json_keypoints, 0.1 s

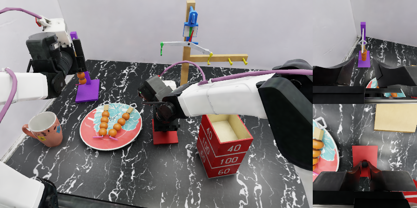R 342 68 27, 62 14 -78, 22 -98 0, 20. L 433 396 207, 94 31 -15, 31 -95 1, 61. Camera -106 12 552, 72 13 -68, 16 -99 -2
{"right": {"points": [268.0, 52.2, 120.2, 337.6, 87.9, 27.0, 346.1, 49.0, 27.0]}, "left": {"points": [320.3, 359.3, 225.8, 445.6, 357.9, 207.4, 420.2, 434.8, 207.0]}}

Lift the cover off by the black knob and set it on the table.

{"right": {"points": [268.4, 50.0, 116.8, 334.5, 98.3, 22.3, 349.4, 29.5, 23.7]}, "left": {"points": [320.3, 359.3, 225.8, 445.8, 357.4, 207.5, 420.1, 435.3, 207.1]}}
